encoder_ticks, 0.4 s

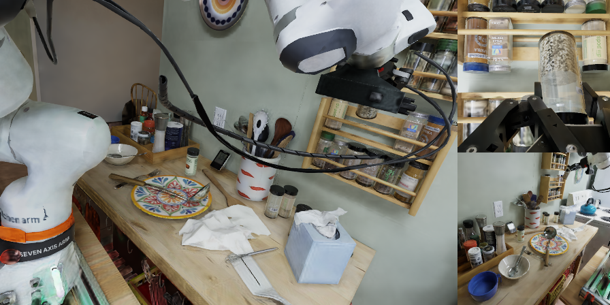R joints 47 -41 -70 -122 10 163 -54, 587 -326 479, 90 10 -42, -11 99 0, 46. Camera -80 -530 508, 69 62 -37, 71 -68 17
2584,1585,1252,656,2167,3905,1434,46

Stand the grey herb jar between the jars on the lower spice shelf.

2739,1525,1165,678,2182,4029,1370,6
